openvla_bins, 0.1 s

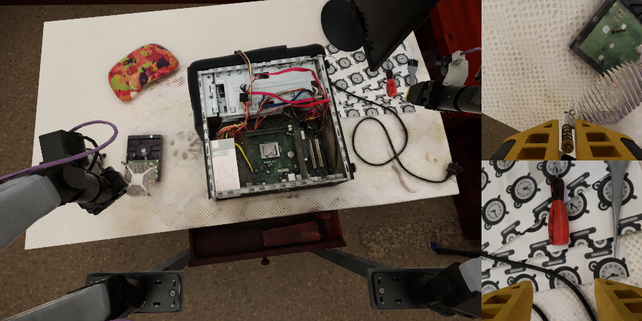R 497 -184 675, -13 -32 94, 98 13 18, 39. L -310 78 603, -6 17 98, 75 -64 16, 7. Camera 706, 0 -24 -97

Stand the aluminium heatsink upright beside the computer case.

128 128 128 128 128 128 111 133 132 127 128 127 125 0
